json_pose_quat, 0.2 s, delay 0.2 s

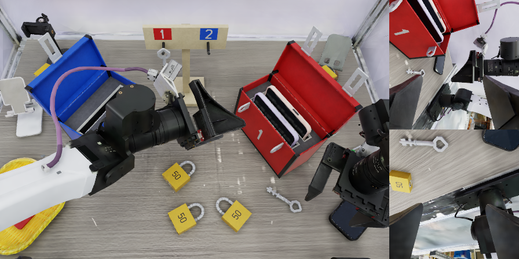R 143 -287 150, 5 2 -100, -53 -85 -4, 86. L 277 -72 234, 43 -87 -22, -23 -34 91, 87. Camera 5 0 720, 48 -2 -88, -1 -100 2
{"right": {"position": [0.143, -0.287, 0.150], "rotation": [0.017, -0.961, 0.274, -0.019], "gripper": 0.086}, "left": {"position": [0.277, -0.072, 0.234], "rotation": [0.574, 0.779, 0.036, 0.252], "gripper": 0.087}}

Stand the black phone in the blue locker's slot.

{"right": {"position": [0.146, -0.347, 0.106], "rotation": [0.008, -0.930, 0.368, -0.011], "gripper": 0.087}, "left": {"position": [0.278, -0.072, 0.234]}}
